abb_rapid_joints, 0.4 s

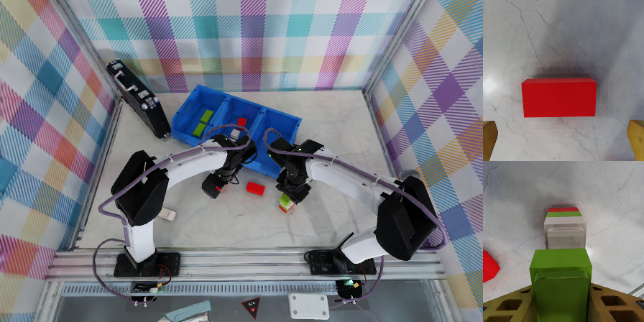R joints 38 87 61 -65 0 84, 196 -149 92, -1 0 -100, -71 -70 1, 31. L joints -47 111 81 -62 -14 -101, 267 79 60, 14 19 -97, 81 -59 0, 94. Camera -109 -2 852, 50 1 -87, -1 -100 -1
T_ROB_R: MoveAbsJ [38.1,86.7,61.5,-65.0,-0.3,83.7], vmax, fine, tool0;
T_ROB_R: g_MoveTo 31.0;
T_ROB_L: MoveAbsJ [-47.0,110.8,80.9,-62.2,-14.0,-101.1], vmax, fine, tool0;
T_ROB_L: g_MoveTo 93.6;

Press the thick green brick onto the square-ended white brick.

T_ROB_R: MoveAbsJ [38.0,86.7,61.3,-65.5,-0.3,83.6], vmax, fine, tool0;
T_ROB_R: g_MoveTo 0.0;
T_ROB_L: MoveAbsJ [-47.0,110.8,81.0,-62.7,-13.9,-101.0], vmax, fine, tool0;
T_ROB_L: g_MoveTo 94.5;
